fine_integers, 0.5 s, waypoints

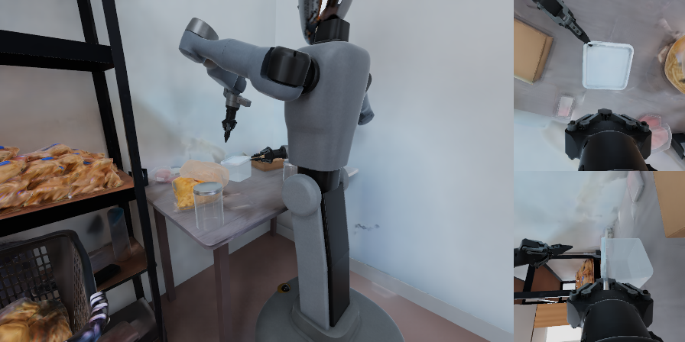R 444 -89 107, 49 86 -11, -6 -10 -99, 10. L 563 -20 195, 26 7 -96, -25 97 0, 0. Camera -383 712 397, 67 -68 -30, -72 -70 0
44394,-8890,10683,-16400,4424,-3870,959,56308,-1976,19512,-3680,28444,517,0

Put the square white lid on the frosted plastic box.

44294,-9307,11073,-16270,4263,-3798,0,56307,-1984,19527,-3693,28435,508,0
